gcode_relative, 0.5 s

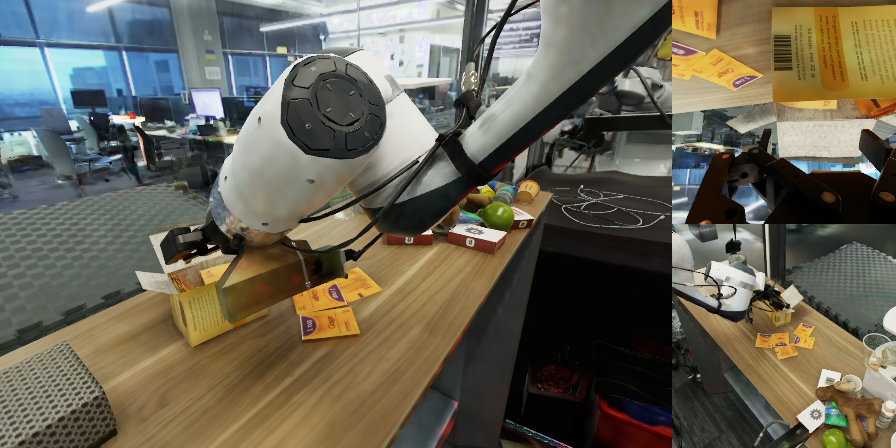R 793 161 100, 79 -17 -59, 23 97 4, 83. Camera 383 391 313, 59 -71 -38, -78 -63 -3

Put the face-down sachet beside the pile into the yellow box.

G91 G1 X-18.1 Y-8.1 Z34.8 A7.5 B5.5 C-13.6 S83.2
